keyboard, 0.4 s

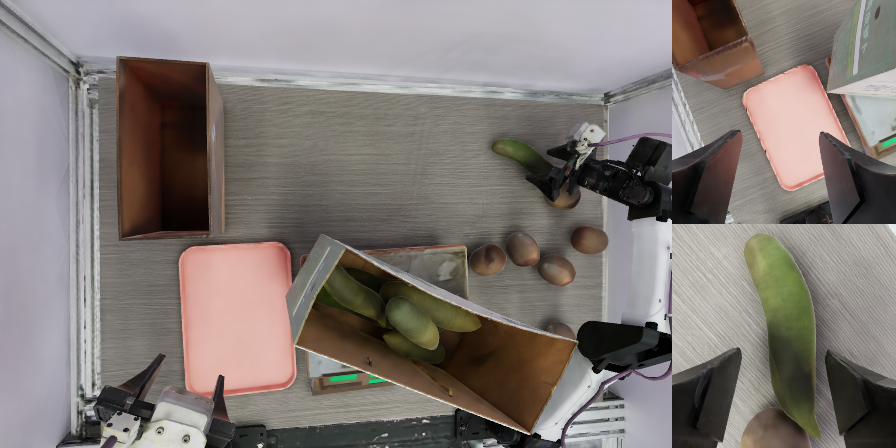R 586 799 118, -52 72 46, 65 -2 76, 70. L -86 471 -172, 29 64 72, 93 0 -38, 65. Camera 852, 17 99 -1, 99 -17 0

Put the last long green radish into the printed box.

R> a3 f17 w5 e1 L> x1
